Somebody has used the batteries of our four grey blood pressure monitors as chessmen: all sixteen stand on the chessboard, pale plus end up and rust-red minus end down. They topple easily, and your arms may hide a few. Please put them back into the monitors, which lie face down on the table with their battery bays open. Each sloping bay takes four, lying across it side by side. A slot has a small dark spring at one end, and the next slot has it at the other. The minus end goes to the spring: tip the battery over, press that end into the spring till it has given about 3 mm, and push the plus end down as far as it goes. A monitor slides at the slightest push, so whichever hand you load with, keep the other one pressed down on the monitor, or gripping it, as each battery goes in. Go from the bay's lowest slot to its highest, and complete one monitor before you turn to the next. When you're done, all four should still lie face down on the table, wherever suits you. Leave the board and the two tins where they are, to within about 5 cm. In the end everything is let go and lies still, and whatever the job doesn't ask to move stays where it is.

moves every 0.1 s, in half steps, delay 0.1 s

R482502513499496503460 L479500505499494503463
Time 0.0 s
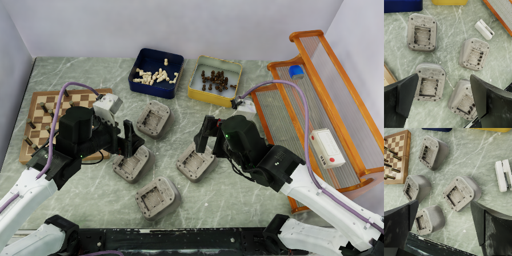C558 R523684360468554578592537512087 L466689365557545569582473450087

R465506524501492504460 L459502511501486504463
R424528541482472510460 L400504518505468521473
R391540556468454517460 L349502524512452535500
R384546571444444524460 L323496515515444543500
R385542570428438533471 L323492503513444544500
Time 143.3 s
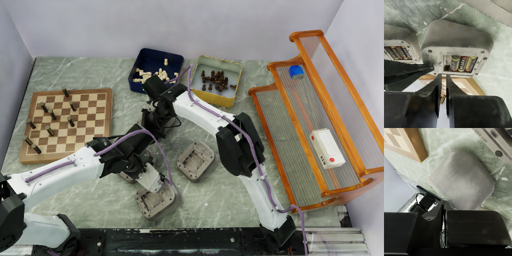C558 R467722371442579482581557490000 L465721361518592535446539426007

R670728514509504397500 L498552489484502516500
R670728514510504398500 L496548491486502515500
R670728514510504398500 L509540489488504504500
R670728514509504397500 L523538487488506496500
R670734514509504397500 L523532487488506494500
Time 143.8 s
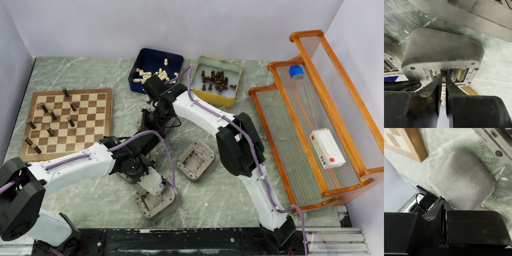C558 R467722371442579482581557490000 L464728360511595529443530423006

R670734514509504397500 L523532487489506495500
R670730514509504397500 L523530487489506495500
R670730514509504397500 L523530487489506495500
R670730514509504397500 L523530487489506495500
R670728514509504397500 L523530487489506495500
R670730514509504397500 L523530487489506495500
R670730514509504397500 L523530487490506492500
R670728514510504398500 L505498487493500497500
R670728514510504398500 L485468486498494501500
R670728514509504397500 L482430498506466481500
R670734514509504397500 L481390511517442461500
R670734514509504397500 L480384548530414441523
R670730514509504397500 L481398579536400429523
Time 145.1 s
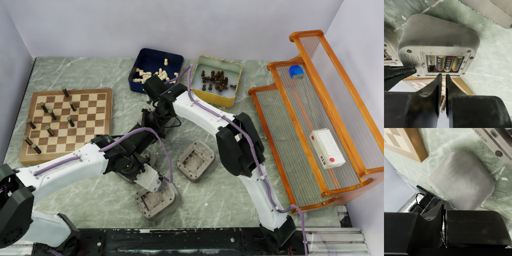C558 R467722371442579482581557490000 L460721360513594532457535417009

R670730514509504397500 L470436586532398427518
R670730514509504397500 L470454591532400427500
R670728514509504397500 L470458586536406422500
R670728514509504397500 L469458582539410419500
R670728514509504397500 L466454582543414414500
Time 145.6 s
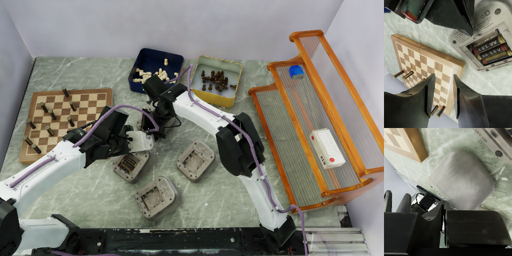C558 R467722371442579482581557490000 L449713373516581556526551418029

R670728514509504397500 L468446583546418412500
R670728514510504398500 L466440584551424409500
R670728514510504398500 L465432583556430405500
R670728514509504397500 L456426581561436405500
R670734514509504397500 L451420580566440406500
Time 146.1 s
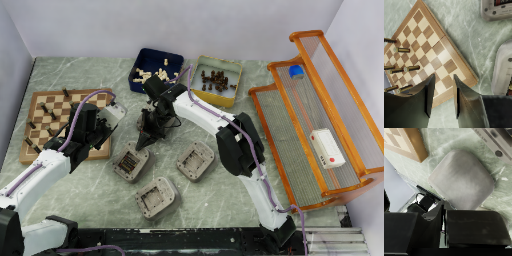C558 R467722371442579482581557490000 L435712383510562578581541458029

R670734514509504397500 L435426572566444416500
R670730514509504397500 L422436563563446425500
R670730514509504397500 L410448553555454445500
R670730514509504397500 L403460550546458461500
R670728514509504397500 L428484547532472476500
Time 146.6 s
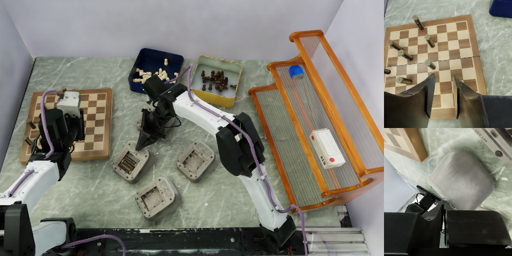C558 R467722371442579482581557490000 L413711391490539592599508507029

R670730514509504397500 L453504545521484485500
R670728514509504397500 L485510535515496490500
R670728514510504398500 L502510528513502494500
R670728514510504398500 L509492520514504495500
R670730514509504397500 L512476521517504496500
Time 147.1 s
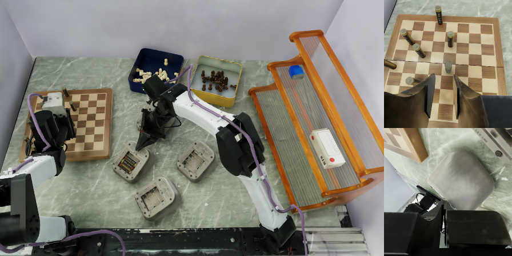C558 R467722371442579482581557490000 L406719393484541590599503516029

R670734514509504397500 L512468521518504497500
R670734514509504397500 L511468519518504497500
R670730514509504397500 L511468519518504497500
R670730514509504397500 L513470518515504497500
R670730514509504397500 L511474516513504498500
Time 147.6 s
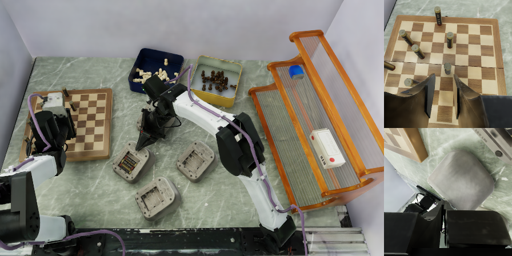C558 R467722371442579482581557490000 L406718394485539591599502516029

R670728514510504398500 L509480513511502498500
R670728514509504397500 L506486508507502500500
R670730514509504397500 L503492505
R670734514509504397500
R670728514509504397500
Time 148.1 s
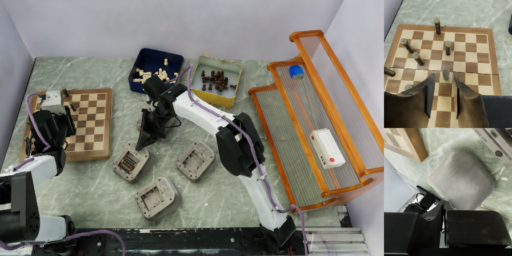C558 R467722371442579482581557490000 L406715396485534593599500516029

R670728514510504398500
R670730514509504397500
R670730514509504397500
R670734514509504397500
R670730514509504397500
R670728514509504397500
R670730514509504397500
R670728514510504398500 L501508504
R670728514510504398500 L500514510500502500500
R670728514509504397500 L499526516
R670734514509504397500 L498530521502500499500
R670734514509504397500 L497522517
R670730514509504397500 L497512514504500499500
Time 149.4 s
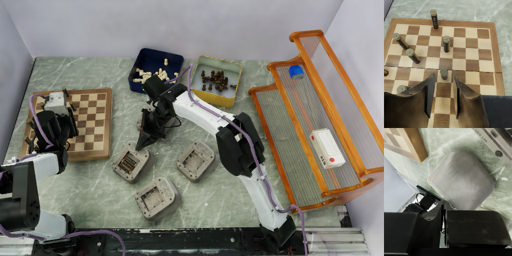C558 R467722371442579482581557490000 L407721397486537592599500515029

R670730514509504397500 L497496509
R670730514509504397500 L498490508
R670728514510504398500 L499490506
R670728514509504397500 L499492506
R670730514509504397500 L498494504
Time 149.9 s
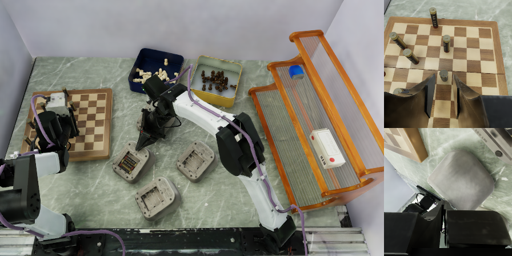C558 R467722371442579482581557490000 L407722398486537592599500515029

R670734514509504397500 L499494503
R670730514509504397500 L499494503
R670728514510504398500
R670730514509504397500
R670730514509504397500
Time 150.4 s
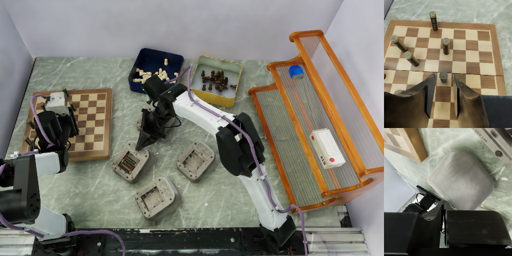C558 R467722371442579482581557490000 L407721399486535593599500515029

R670732514509504397500
R670728514509504397500
R670728514510504398500
R670730514509504397500
R670730514509504397500
R670734514509504397500
R670730514509504397500
R670728514509504397500 L500502500498500501471
R670730514509504397500 L500502500498500501471
R670730514509504397500 L500502500498500501481
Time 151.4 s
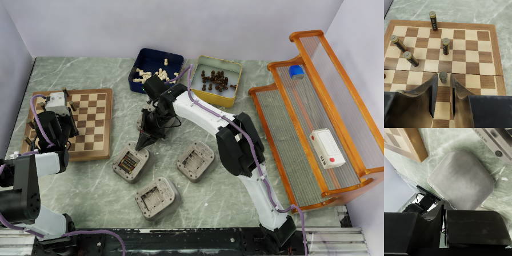C558 R467722371442579482581557490000 L407721399487535593599499515014

R670728514510504398500 L497502499498500501487
R670728514510504398500 L497502499498500501487
R670728514509504397500 L499502498498500501487
R670734514509504397500 L505502489489500495490
R670734514509504397500 L507500478482498491490
R670730514509504397500 L524466461463488457490
R670730514509504397500 L541432447449476426490
R670730514509504397500 L582428432439466401490
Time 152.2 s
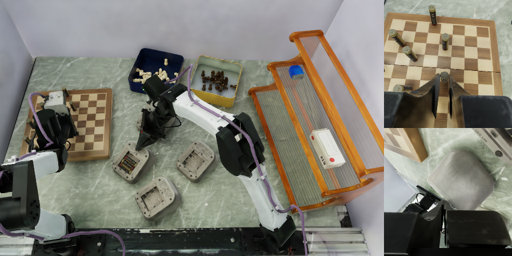C558 R467722371442579482581557490000 L408720397488543589598493517014

R670728514509504397500 L618446414433462388490
R670728514509504397500 L639502387419458390490
R670728514509504397500 L643532377408454396490
R670728514510504398500 L628524380411448413490
R670728514510504398500 L618506392417446429490
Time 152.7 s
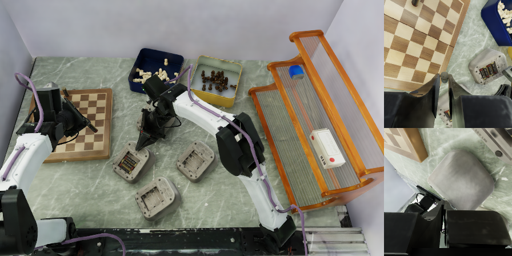C558 R467722371442579482581557490000 L428710386506574567575452546014

R670728514509504397500 L612496408435460448490
R670734514509504397500 L610490419449474462490
R670734514509504397500 L599496436469490476490
R670730514509504397500 L590500450484502484490
R670730514509504397500 L558522467490504492490
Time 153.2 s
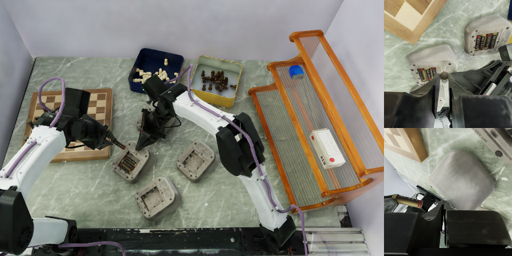C558 R467722371442579482581557490000 L449712372520589542555455570014

R670730514509504397500 L532548473488502496490
R670730514509504397500 L510554479486498500490
R670728514509504397500 L504548485487498502490
R670728514509504397500 L503522493493500500490
R670728514510504398500 L503508498
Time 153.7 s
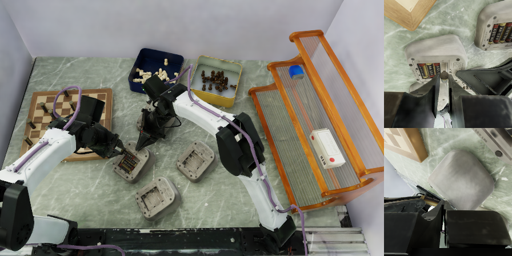C558 R467722371442579482581557490000 L455719367521591534555460573014

R670728514510504398500 L502502496
R670730514509504397500 L504502495
R670734514509504397500 L503502493
R670734514509504397500 L503502493
R670728514509504397500 L503502493
R670730514509504397500 L503502493
R670730514509504397500 L501502494
R670728514509504397500 L499502496
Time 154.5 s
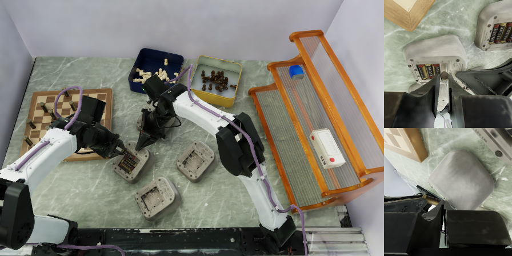C558 R467722371442579482581557490000 L455719367522591534555459573014

R670728514509504397500
R670730514509504397500
R670728514509504397500
R670728514510504398500
R670728514510504398500 L502504503
R670728514509504397500 L506508505498500497490
R670734514509504397500 L507516507
R670734514509504397500 L508520509495500496490
R670730514509504397500 L508522512496500498490
R670730514509504397500 L506520513496500498490
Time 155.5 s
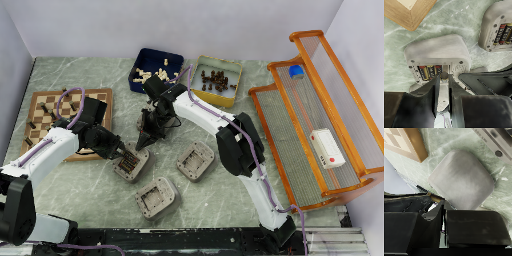C558 R467722371442579482581557490000 L456723367523593530555462574014

R670730514509504397500 L506514513
R670728514509504397500 L504512509497500499490
R670728514509504397500 L501508509
R670728514509504397500 L500504507
R670728514510504398500 L499500506
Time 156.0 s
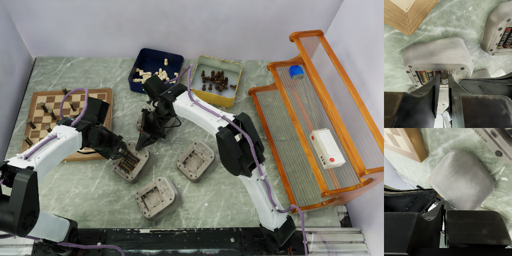C558 R467722371442579482581557490000 L457725367524593528554463576013

R670728514510504398500 L499498506
R670728514509504397500 L499498506
R670734514509504397500 L499498506
R670734514509504397500 L499498506
R670730514509504397500 L499498506
R670730514509504397500 L499498506
R670730514509504397500 L498498504
R670728514509504397500 L498498504
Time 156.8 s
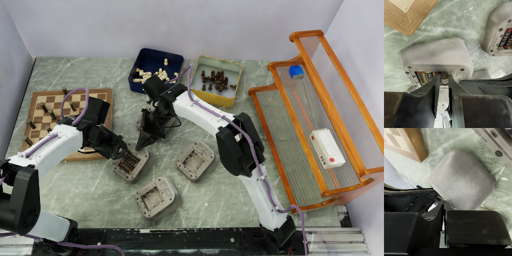C558 R467722371442579482581557490000 L457725368524593528554464576014

R670728514509504397500 L498496504
R670728514509504397500 L499496503
R670728514509504397500 L499496503
R670728514510504398500 L499496503
R670728514510504398500 L499496503
R670728514509504397500 L499498503
R670734514509504397500
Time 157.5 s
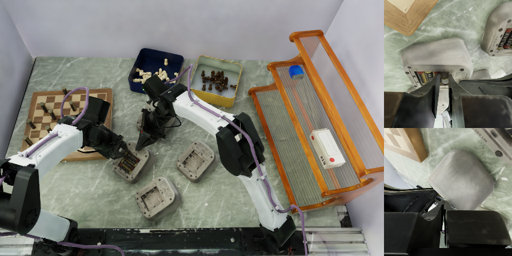C558 R467722371442579482581557490000 L457725368523593528555464575014

R670734514509504397500
R670730514509504397500 L500500500508500502490
R670730514509504397500 L501504497514500503490
R670730514509504397500 L505508487509502503490
R670728514509504397500 L508514477504502499490
R670728514509504397500 L516518460491506494490
R670728514509504397500 L523522442482510488490
R670728514509504397500 L523528438474512484490
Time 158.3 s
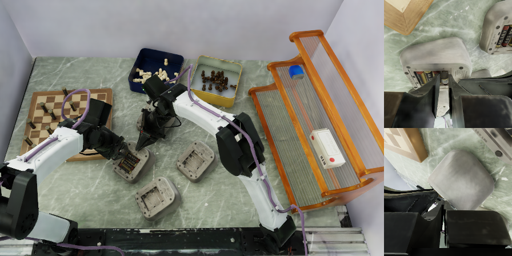C558 R467722371442579482581557490000 L457725368522592531557462573014

R670728514510504398500 L525534434468516478490
R670728514510504398500 L519540443467516477490
R670730514509504397500 L511544453467514477490
R670734514509504397500 L511542453470514482490
R670734514509504397500 L512536450475514488490
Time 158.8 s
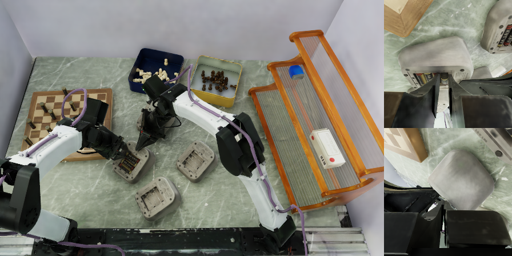C558 R467722371442579482581557490000 L458726368529592527555461573014

R670728514509504397500 L512534450475512493490
R670730514509504397500 L512534450477510494490
R670730514509504397500 L512534450477508494490
R670728514509504397500 L512534450477508494490
R670728514510504398500 L511534449477508494490
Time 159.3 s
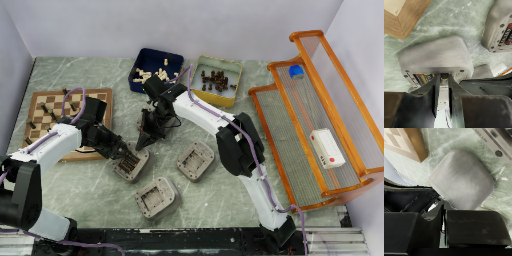C558 R467722371442579482581557490000 L458726368531592526556461573014

R670728514509504397500 L511534449477508494490
R670730514509504397500 L506516474489504498490
R670734514509504397500 L502498499500500500490
R670730514509504397500 L503500498500500500514
R670728514510504398500 L503500498500500500509
R670730514509504397500 L503500498500500500508
R670730514509504397500
R670734514509504397500
R670730514509504397500
R670728514510504398500 L510472493507500495500
R670730514509504397500 L516444489514500495500
R670730514509504397500 L515442490515500494500
